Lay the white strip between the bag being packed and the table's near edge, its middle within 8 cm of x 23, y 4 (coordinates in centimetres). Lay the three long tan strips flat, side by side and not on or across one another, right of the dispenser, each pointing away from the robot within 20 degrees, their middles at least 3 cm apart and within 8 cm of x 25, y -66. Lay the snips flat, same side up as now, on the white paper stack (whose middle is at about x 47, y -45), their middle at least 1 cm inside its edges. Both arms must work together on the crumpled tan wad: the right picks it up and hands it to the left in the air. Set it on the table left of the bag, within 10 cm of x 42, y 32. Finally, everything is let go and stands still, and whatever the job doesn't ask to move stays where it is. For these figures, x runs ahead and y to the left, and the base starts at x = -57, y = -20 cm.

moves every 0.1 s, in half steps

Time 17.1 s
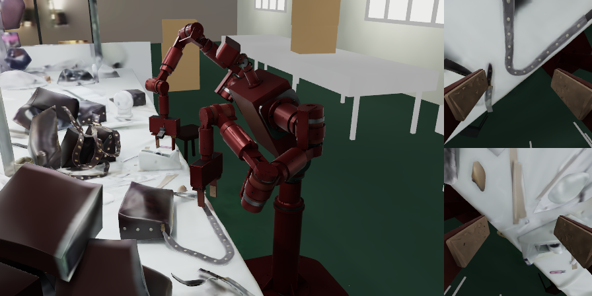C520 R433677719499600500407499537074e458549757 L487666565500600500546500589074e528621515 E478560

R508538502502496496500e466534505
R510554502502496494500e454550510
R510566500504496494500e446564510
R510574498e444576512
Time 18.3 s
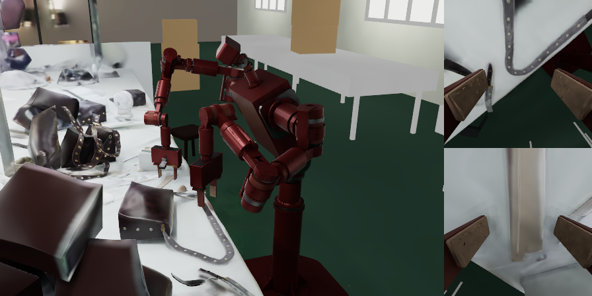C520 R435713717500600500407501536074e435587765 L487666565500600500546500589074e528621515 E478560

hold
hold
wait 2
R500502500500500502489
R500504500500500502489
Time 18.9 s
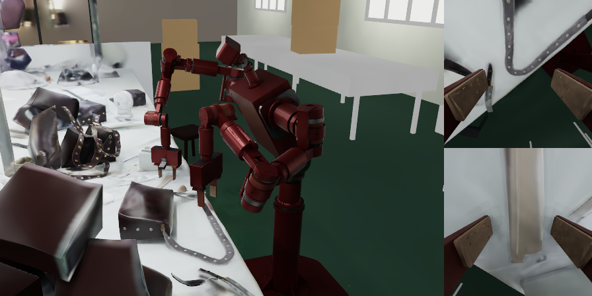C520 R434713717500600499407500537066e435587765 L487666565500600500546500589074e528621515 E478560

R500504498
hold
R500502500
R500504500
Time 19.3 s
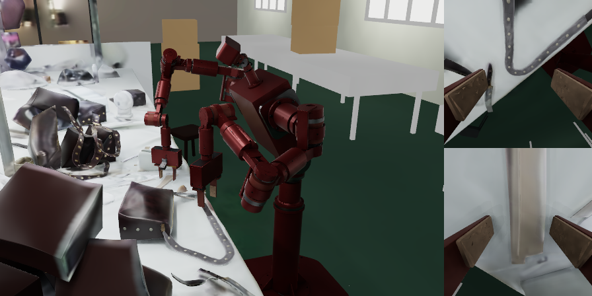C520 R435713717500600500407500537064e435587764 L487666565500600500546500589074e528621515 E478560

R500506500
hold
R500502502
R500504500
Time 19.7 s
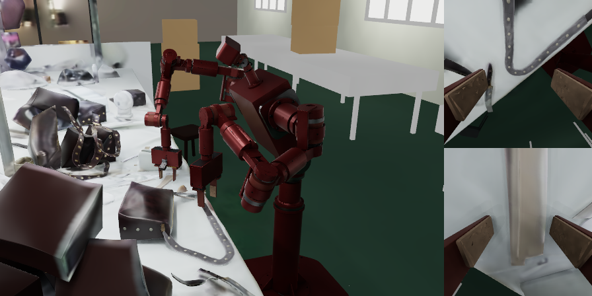C520 R435714717500600500407500536064e435588764 L487666565500600500546500589074e528621515 E478560

R500506500
hold
R500504500
R500504500
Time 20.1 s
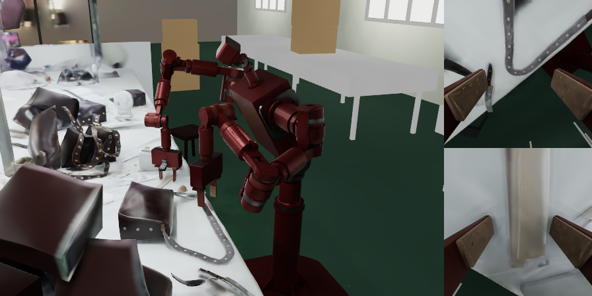C520 R435715717500600500407500536064e434588764 L487666565500600500546500589074e528621515 E478560

R500504500
hold
R500504500
R500506500
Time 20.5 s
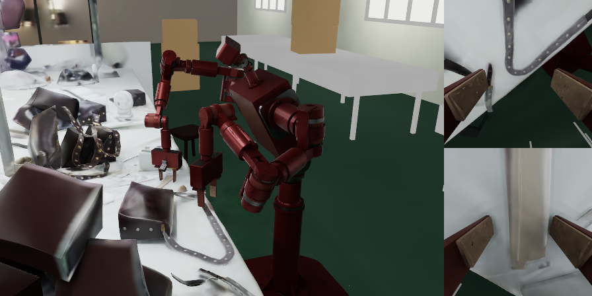C520 R435716717500600500407500536064e434589764 L487666565500600500546500589074e528621515 E478560

R500506500
hold
R500502502
R500504502
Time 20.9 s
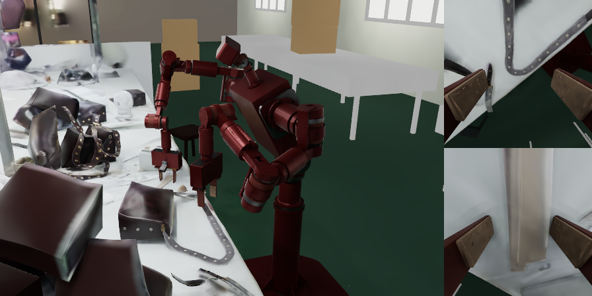C520 R435716717500600500407500536064e434589764 L487666565500600500546500589074e528621515 E478560

R500506500
hold
R500500500
hold
R500500500
R500498500
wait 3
R500502500500500500460
R500502502500500500460
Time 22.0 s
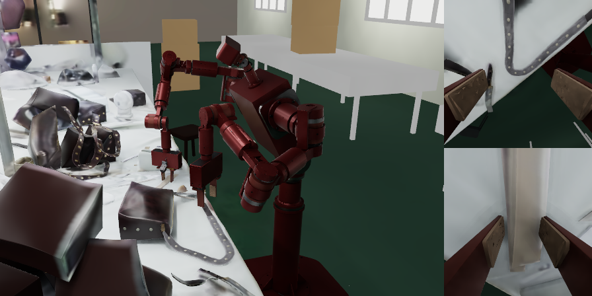C520 R434716717500600500407500537033e434589764 L487666566500600500546500589074e528620515 E478560

R502500500500500500481
R500500500500500500491
R500502500500500500492
R502502500500500500492
R500500500500500500492
R500476500
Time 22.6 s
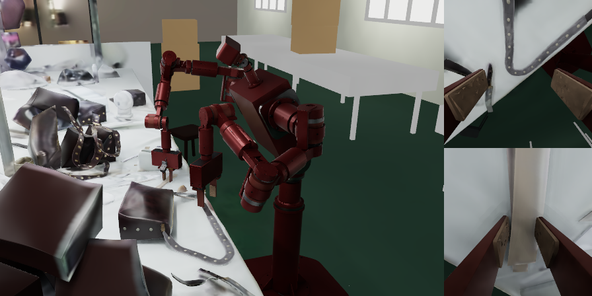C520 R434716717499600500407500537027e435588764 L487666566500600500546500589074e528620515 E478560

R500452500
R498422500
R500402500
R498398498
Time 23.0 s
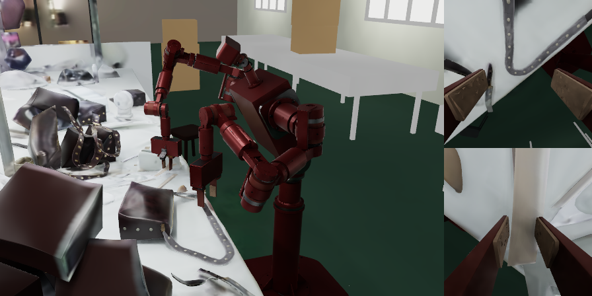C520 R435698717500600500407500537027e439577770 L487666566500600500546500589074e528620515 E478560

R498398498
R491422530496514498490
R484446561494526496490
R482454571494530494490
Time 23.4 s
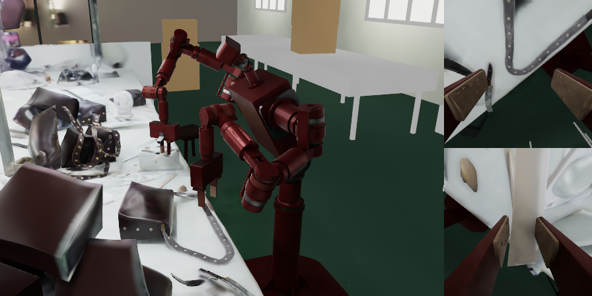C520 R432682724502600497412503548027e444568782 L488666565500600500546500589074e529620514 E478560

R484454571494530494490
R491474540496518498490
R498496508
R500502500
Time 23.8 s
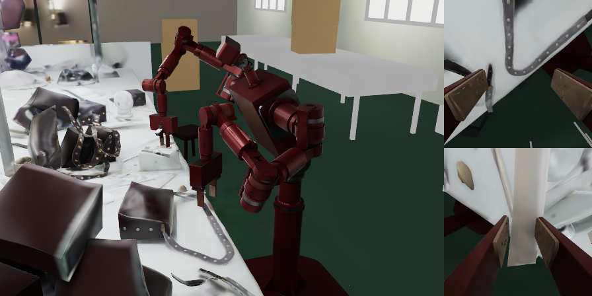C520 R431678733503600494418506557027e449566794 L487666566500600500546500589074e528620515 E478560

hold
hold
R487498521500506500490e503504516
R457496574500520498490e518512561
R437500638496536494490e540526611
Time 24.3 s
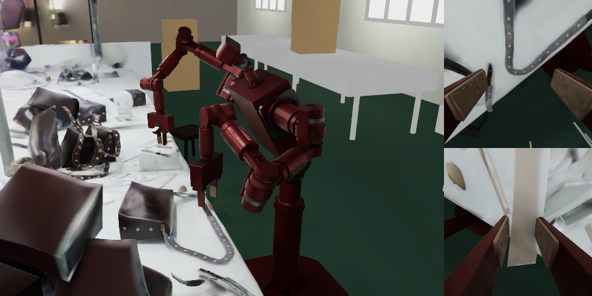C520 R425677743503600493424507565027e452568802 L488666565500600500546500589074e529620514 E478560

R444506680494548490490e561538638
R470516689492548488490e574546634
R497524662490540488490e573544610
R509520604492526492490e550532566
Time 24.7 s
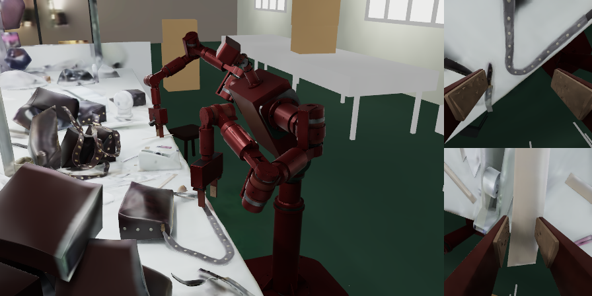C520 R420681779508599486449516584027e464576826 L488666565500600500546500589074e529620514 E478560

R505510540498510496490e521514525
R500502506
hold
hold
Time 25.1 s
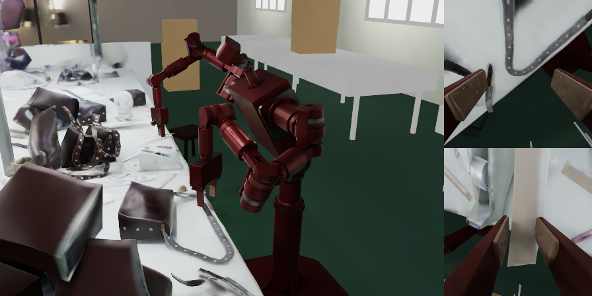C520 R421681782509598485451518585027e467578829 L487666566500600500546500589074e528620515 E478560

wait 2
R498518496e492506496
R494562494e473518487
R494608496e453534476
R502632500e445546470
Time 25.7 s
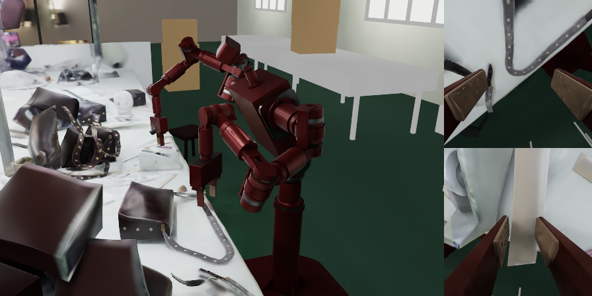C520 R419697781508598484451517585027e461583826 L487666566500600500546500589074e528620515 E478560

R510624504e453548472
R510584506e469534481
R506534504e488514492
R502506500
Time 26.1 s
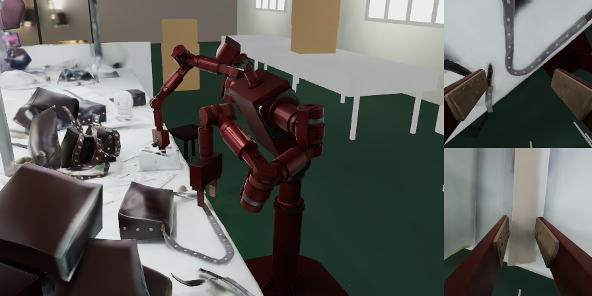C520 R421712783509598485451517586027e455589822 L487666566500600500546500589074e528620515 E478560

hold
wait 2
R500508500
R500516500
R500516500
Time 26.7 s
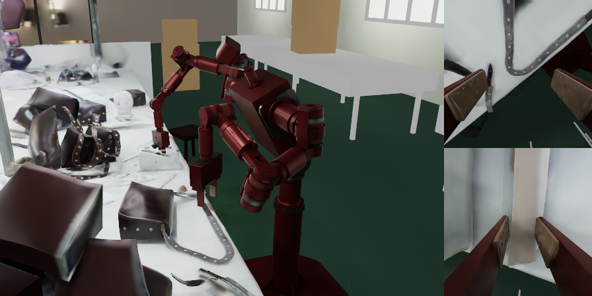C520 R421714783509598485451517586027e454590822 L487666566500600500546500589074e528620515 E478560

R500512500
R500506500500500500514
R500502500500500500509
hold
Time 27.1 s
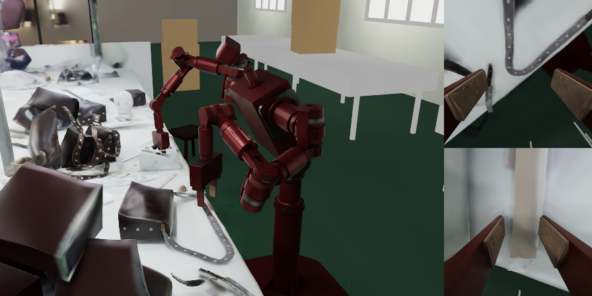C520 R421715783509598485451517586037e454590822 L487666566500600500546500589074e528620515 E478560

hold
hold
R500476500
R500450500
R479442523502488506514
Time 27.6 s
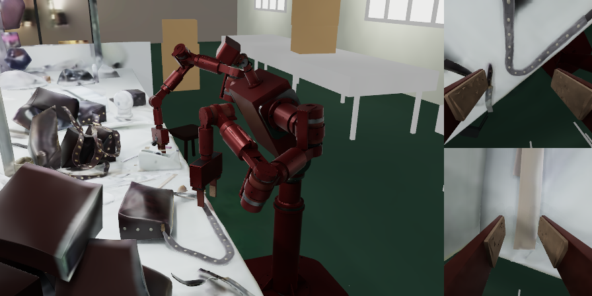C520 R420708783508599485449517584041e456587823 L487666565500600500546500589074e528620515 E478560

R460440550504476508514
R454440556506474508500
R454440556506476508500
R454440556506474508500
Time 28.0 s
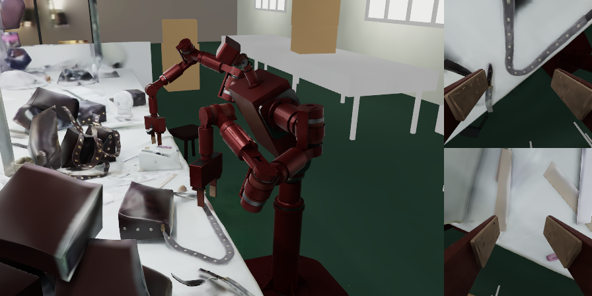C520 R410695795505600491432510573050e460583826 L487666565500600500546500589074e528620515 E478560

R456440556508474508500
R456440556508474508500
R456440556508474506500
R475468531504488504500
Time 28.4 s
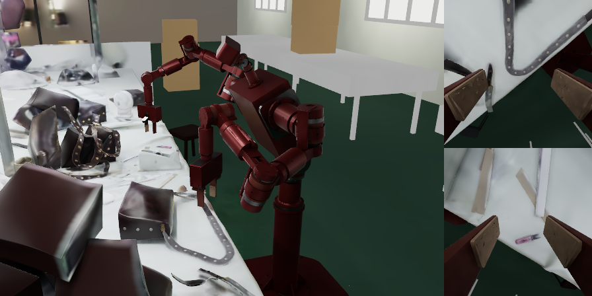C520 R401683807501600498419502559050e463580826 L487666565500600500546500589074e528620515 E478560

R494494504
hold
hold
hold
R508504494500504500507
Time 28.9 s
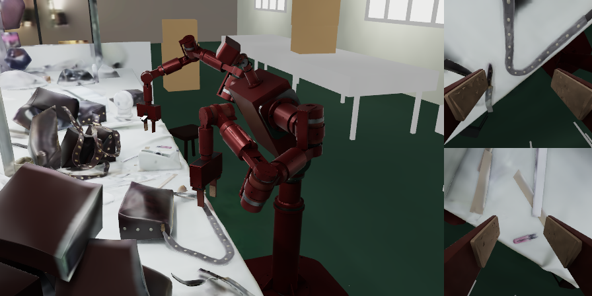C520 R401683807500600498419501559052e463580827 L487666565500600500546500589074e528620515 E478560

R518510487500508500507
R522512487500508500500
R522512487502510500500
R519510485502510500500
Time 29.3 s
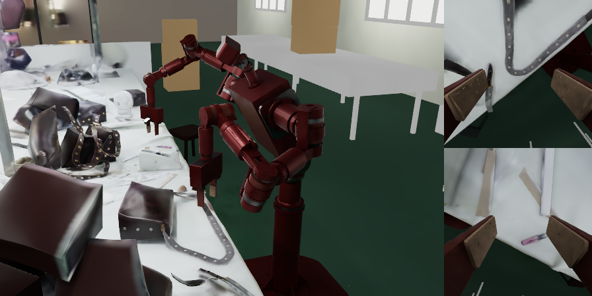C520 R406685804500600498424501565056e464579827 L487666565500600500546500589074e528620515 E478560

R519510485500508500500
R518510489500506500500
R516510489500506500500
R518512487500508500500
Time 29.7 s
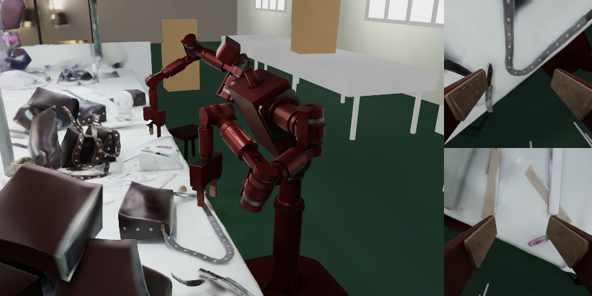C520 R409687801500600498428501570056e465578828 L487666565500600500546500589074e528620515 E478560

R520514487500508498500
R520514487500508500500
R522514487500508500500
R522512487502508500500
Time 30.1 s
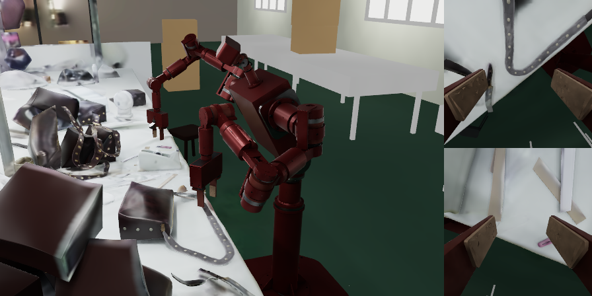C520 R413690798500600498432501574056e465578828 L487666565500600500546500589074e528620515 E478560

R520514487502508500500
R516512487500506500500
R516512489500506500500
R518514487500508500500
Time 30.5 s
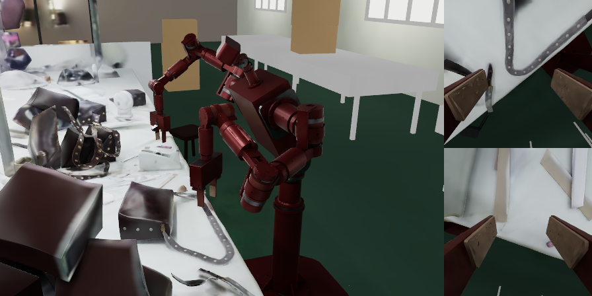C520 R417693795500600498438501578056e465577827 L487666565500600500546500589074e528620515 E478560

R520516487500508500500
R520516487500508500500
R520516487500508500500
R520516489502508500500
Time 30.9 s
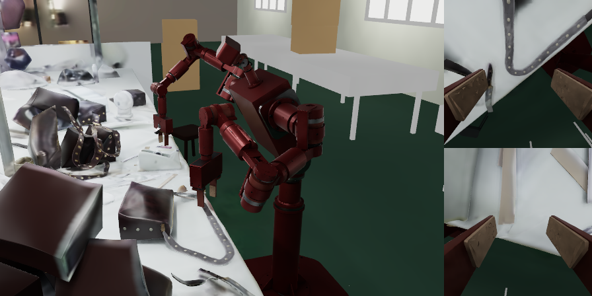C520 R422696793499600499443501582056e465576827 L487666565500600500546500589074e528620515 E478560

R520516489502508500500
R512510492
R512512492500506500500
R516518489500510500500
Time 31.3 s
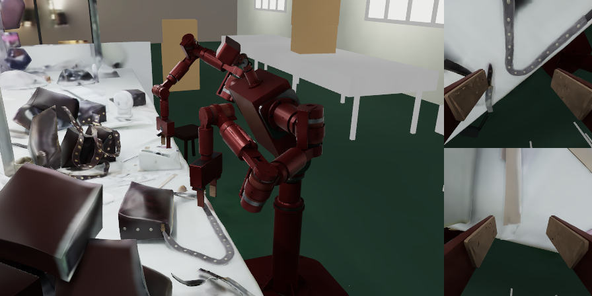C520 R425699790499600499448500586056e463576825 L487666565500600500546500589074e528620515 E478560

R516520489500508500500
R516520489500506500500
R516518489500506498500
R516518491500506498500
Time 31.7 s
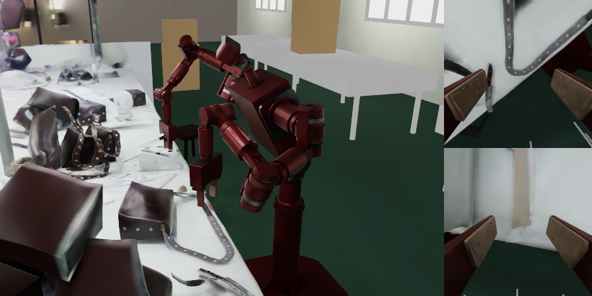C520 R428703788499600499453501588056e461577823 L487666565500600500546500589074e528620515 E478560

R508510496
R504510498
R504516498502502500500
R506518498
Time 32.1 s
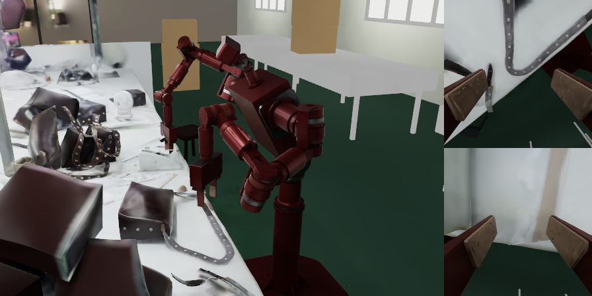C520 R429705787499600499455500589056e459577822 L487666565500600500546500589074e528620515 E478560

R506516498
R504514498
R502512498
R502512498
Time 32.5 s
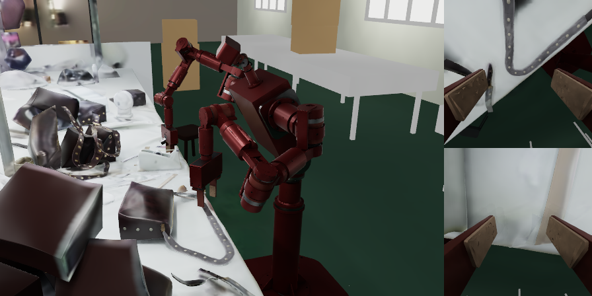C520 R430709787500600500455500589056e457579821 L487666565500600500546500589074e528620515 E478560

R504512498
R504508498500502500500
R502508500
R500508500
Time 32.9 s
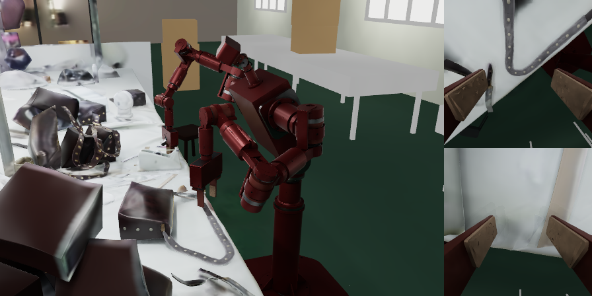C520 R431711787500600500456500590056e456580820 L487666565500600500546500589074e528620515 E478560

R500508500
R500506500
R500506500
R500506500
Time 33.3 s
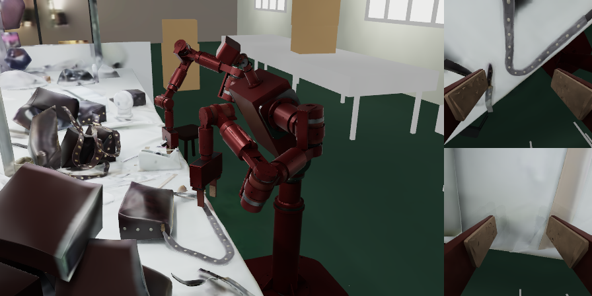C520 R431712787500600500455500590056e455580820 L487666565500600500546500589074e528620515 E478560

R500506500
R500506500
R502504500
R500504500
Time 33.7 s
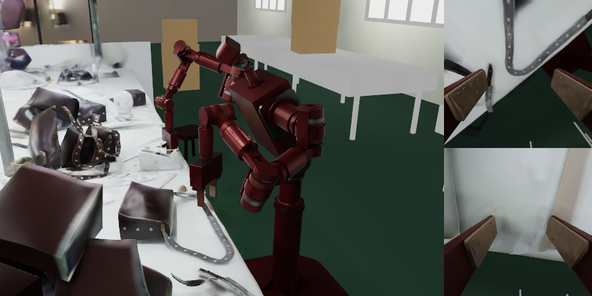C520 R431713787500600500456500590056e455581819 L487666565500600500546500589074e528620515 E478560

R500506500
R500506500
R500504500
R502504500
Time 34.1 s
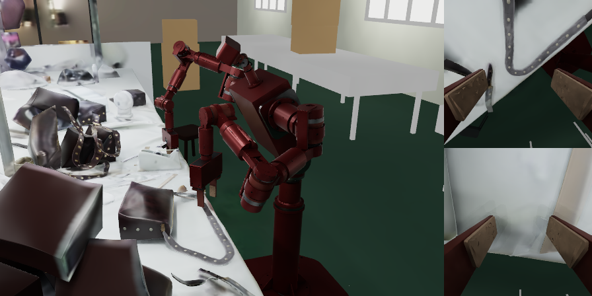C520 R431714787500600500455500590056e454582819 L487666565500600500546500589074e528620515 E478560

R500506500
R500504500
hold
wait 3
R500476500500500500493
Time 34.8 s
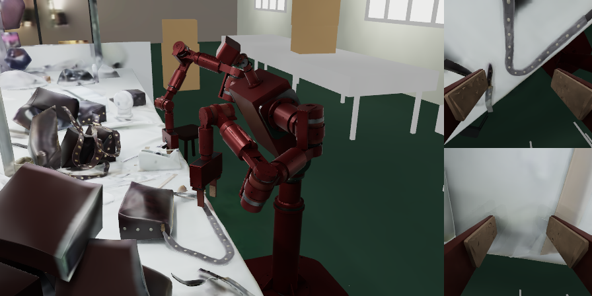C520 R431713787500600500456500590054e455582820 L487666565500600500546500589074e528620515 E478560

R500452500500500500493
R473446521500488500500
R448450542500476500500
R440452546498474500500
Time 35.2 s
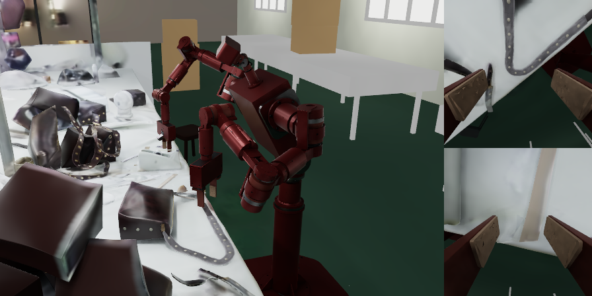C520 R424703793500600500444500583050e461578824 L487666565500600500546500589074e528620515 E478560

R442452546498474500500
R442454546500476500500
R442454546500476500500
R442452546500474500500
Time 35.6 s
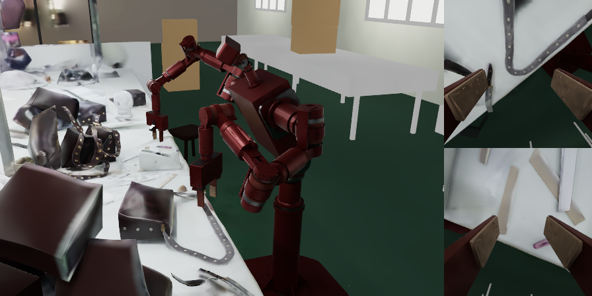C520 R411692803500600500428500569050e464580827 L487666565500600500546500589074e528620515 E478560

R442452548500474500500
R442454546500474500500
R444454546500474500500
R469474525498486500500
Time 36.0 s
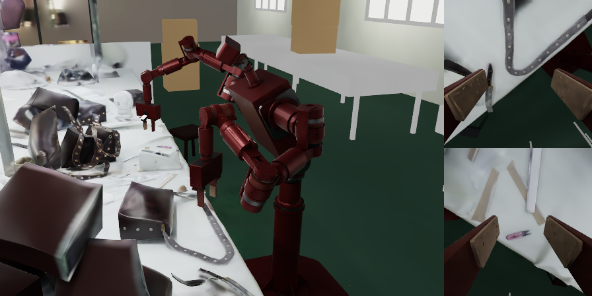C520 R398682813499600500416500554050e463581827 L487666565500600500546500589074e528620515 E478560

R494496504
hold
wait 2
R496514500e492504494
R486548501e473520483
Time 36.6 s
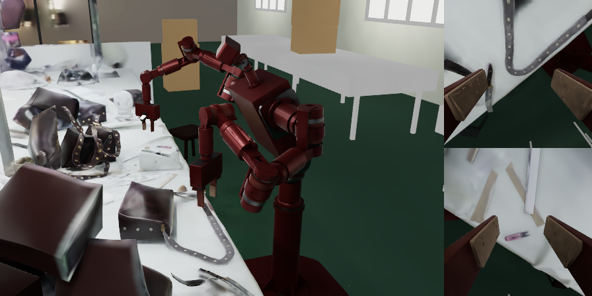C520 R397685813499600499416500554050e461583825 L487666565500600500546500589074e528620515 E478560

R476588501498502498500e455542472
R476616505e445560464
R480624513502502500500e449568466
R487608515e461564471
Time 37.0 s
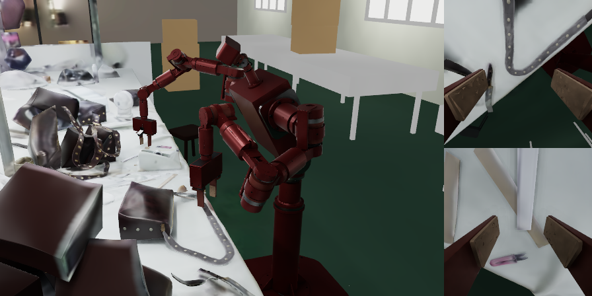C520 R392708815499600499416500555050e451593819 L487666565500600500546500589074e528620515 E478560

R494572510e475544481
R500528504e490518492
R502506502
hold
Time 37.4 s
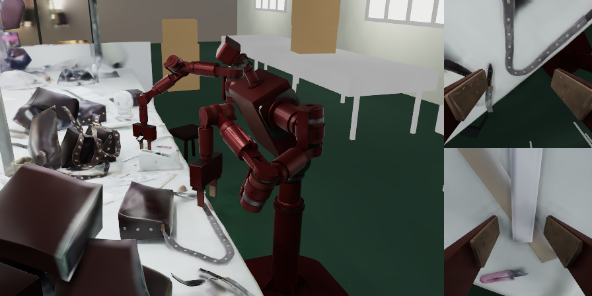C520 R391714816500600499416500555050e448598817 L487666565500600500546500589074e528620515 E478560

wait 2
R500502500
R500504498
R500506500
R500506500
R500504500
R500504500
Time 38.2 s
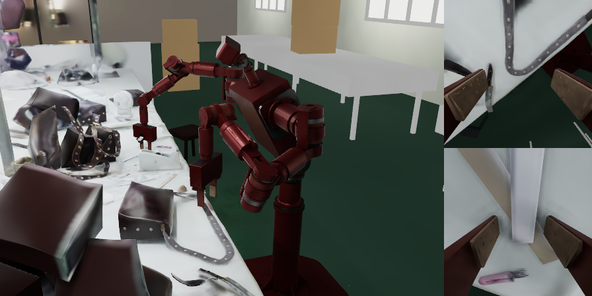C520 R392715816500600499416500555050e448599817 L487666565500600500546500589074e528620515 E478560

R500506500
R500506500
R500506500
R500506500
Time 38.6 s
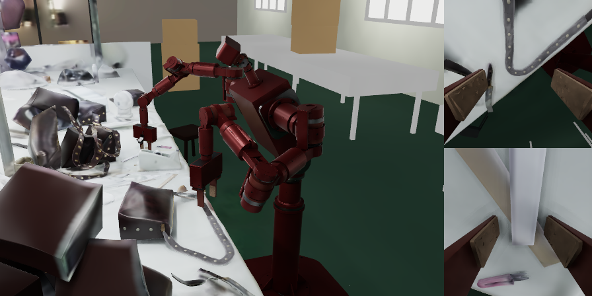C520 R392716816500600499416500555050e448599817 L487666565500600500546500589074e528620515 E478560

R500506500
R500506500
R500500500
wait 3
R500496500
R500494500
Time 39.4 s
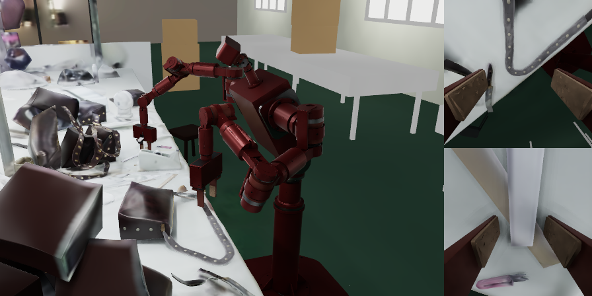C520 R391716816499600499417500555049e448600817 L487666565500600500546500589074e528620515 E478560

R500496500500500500469
R500500500500500500469
R500500500500500500491
R500500500500500500493
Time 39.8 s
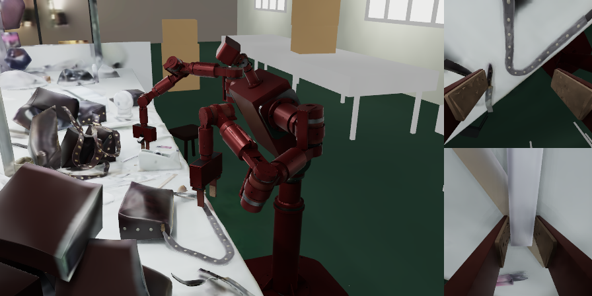C520 R391716816499600499416500555025e448598817 L487666565500600500546500589074e528620515 E478560

R500500500500500500493
R500500500500500500493
R500476500
R500450500
R498422500
R498402500
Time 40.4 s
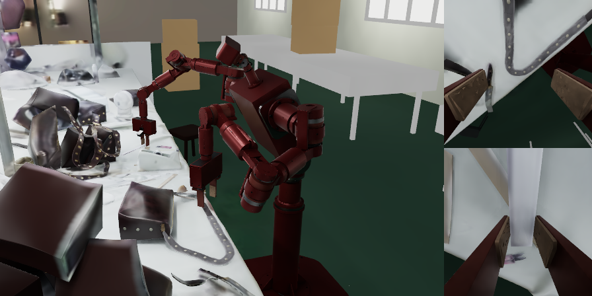C520 R391703816500600499416500555025e451591819 L487666565500600500546500589074e528620515 E478560

R498396500
R498396500
R520410487500484500490
R543424476500466500490
